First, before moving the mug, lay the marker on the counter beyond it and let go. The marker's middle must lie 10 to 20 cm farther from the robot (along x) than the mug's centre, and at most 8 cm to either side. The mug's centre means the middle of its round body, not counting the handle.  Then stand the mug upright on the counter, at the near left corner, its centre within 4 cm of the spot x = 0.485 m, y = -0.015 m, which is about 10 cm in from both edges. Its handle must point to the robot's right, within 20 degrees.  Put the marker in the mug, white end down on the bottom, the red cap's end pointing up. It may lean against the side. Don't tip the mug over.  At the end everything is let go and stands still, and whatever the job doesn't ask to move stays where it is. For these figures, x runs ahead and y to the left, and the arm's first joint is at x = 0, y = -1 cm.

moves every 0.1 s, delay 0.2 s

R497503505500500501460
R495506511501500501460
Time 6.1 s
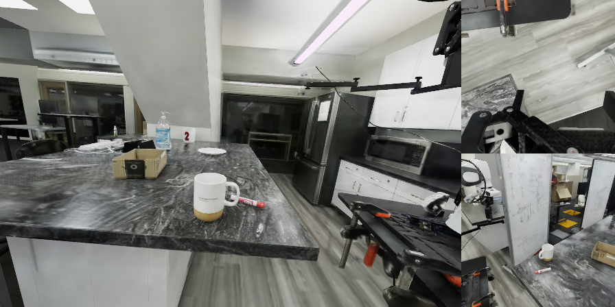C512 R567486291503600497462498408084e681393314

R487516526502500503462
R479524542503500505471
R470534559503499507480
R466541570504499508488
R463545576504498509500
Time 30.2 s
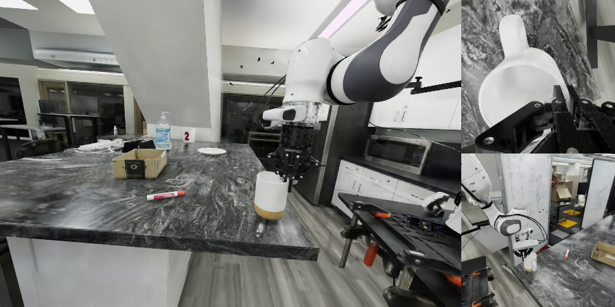C512 R543543348501600502591500459006e622394342

R496506498
R495505498499501501536
R496505499499501501536
R496505498499501500535
R499506498498501499526
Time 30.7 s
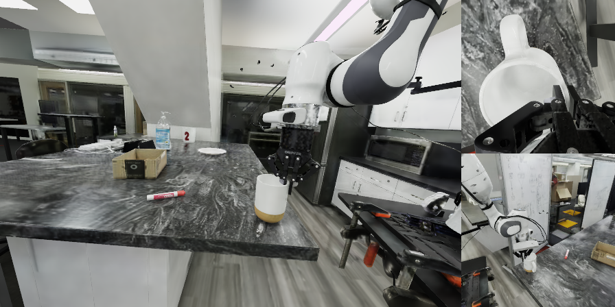C512 R543545348500600501591501458012e621395343

R500505497498501499518
R501504498499501499510
R501503499
hold
hold
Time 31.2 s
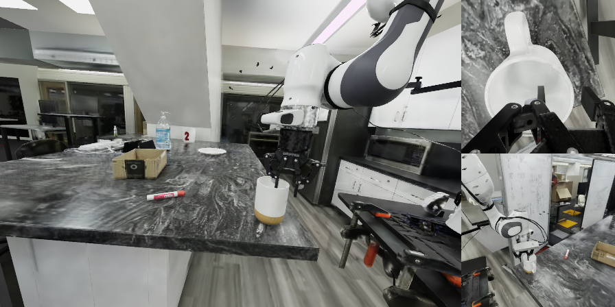C512 R542546347500600500591500458043e620395344

hold
R501498501
R501498501
R501499501
R501499501
R502499501
R502499501
R502493501
R502487501
R502470501
R503455501
R500448503500499499500
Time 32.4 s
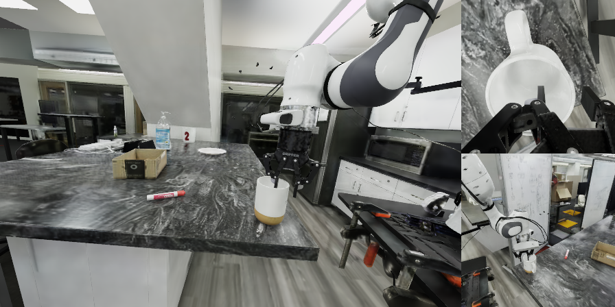C512 R542545347499600500590500456043e621395343

R498448505501499499500
R485464507500502500500
R472481508498505501500
R452499510493510502500
R436511511490514503500
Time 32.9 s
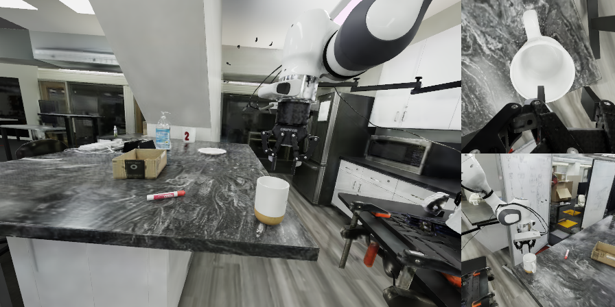C512 R537530348498600500589502454043e627391333

R422520513487517504500
R414526514485518504500
R411528516486518504500
R409529518487518505500
R409528521488517505500
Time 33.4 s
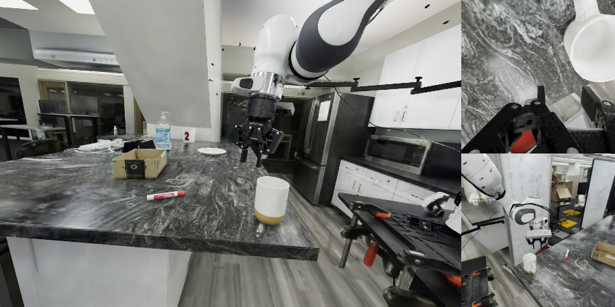C512 R514529353490599494579504439043e617398347

R410526523489517505500
R410525527490517506500
R411525529491517506500
R418525529492516506500
R423524529492515505500
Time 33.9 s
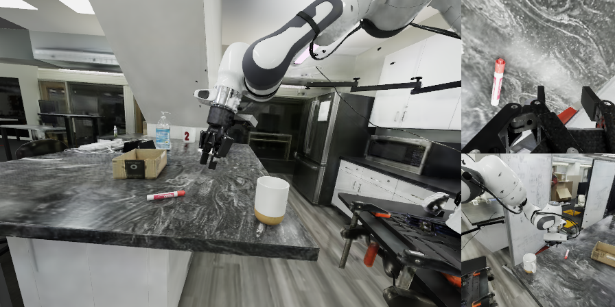C512 R483536362479597486563503422043e600416360

R437525524493513504500
R448525520493511504500
R465525512494509503500
R478524506495507502500
R487518503496505501500
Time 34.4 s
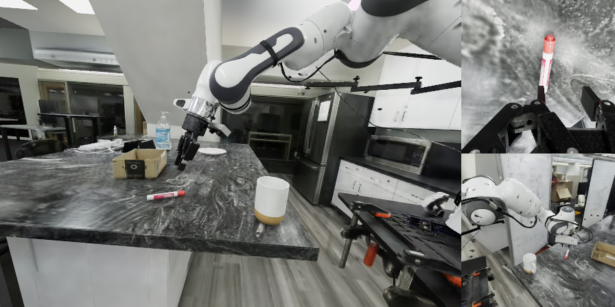C512 R460542372469594486549503413043e588434363

R491511501497503501500
R493506501497502501500
R495504500497502501500
R496505500497502501500
R497506499
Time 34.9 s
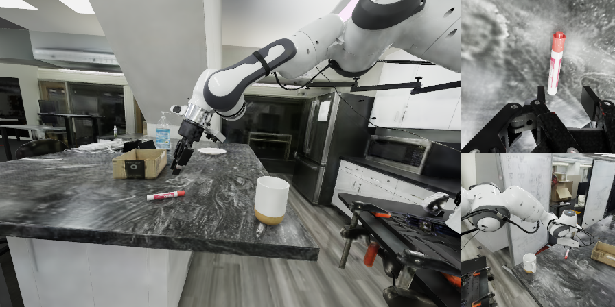C512 R457546373468593485545501411043e585440364

R497506500
R498505500
R498502500
hold
hold
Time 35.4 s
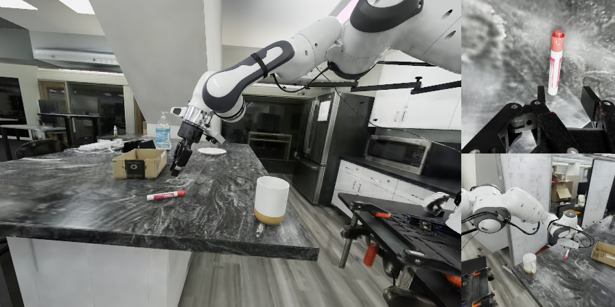C512 R456547373467593483543499410043e585442364

hold
hold
hold
hold
hold
